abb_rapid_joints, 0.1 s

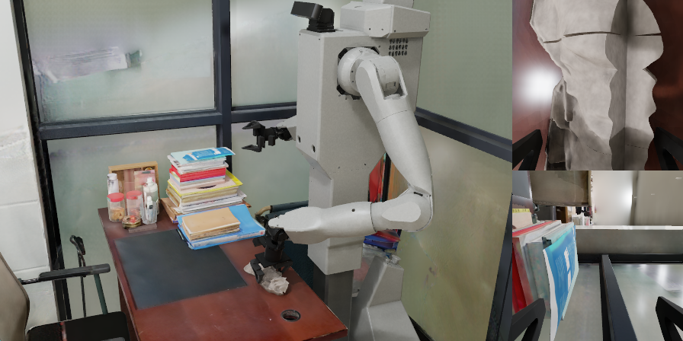R joints 59 -11 -45 107 68 47 -33, 181 -548 316, 98 21 1, -1 0 100, 90. L joints -6 36 -38 -101 -31 39 55, 324 131 22, 3 -25 -97, -98 -17 1, 89. Camera 917 1640 1004, -32 -88 -34, -94 34 0
T_ROB_R: MoveAbsJ [58.7,-11.5,-44.9,107.2,68.1,47.2,-32.8], vmax, fine, tool0;
T_ROB_R: g_MoveTo 89.6;
T_ROB_L: MoveAbsJ [-6.5,36.2,-37.6,-101.4,-31.2,38.9,55.1], vmax, fine, tool0;
T_ROB_L: g_MoveTo 88.9;

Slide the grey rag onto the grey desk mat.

T_ROB_R: MoveAbsJ [59.0,-11.8,-45.2,107.4,67.5,47.4,-32.1], vmax, fine, tool0;
T_ROB_R: g_MoveTo 89.8;
T_ROB_L: MoveAbsJ [-6.7,36.2,-37.3,-101.9,-31.3,38.4,54.2], vmax, fine, tool0;
T_ROB_L: g_MoveTo 90.0;
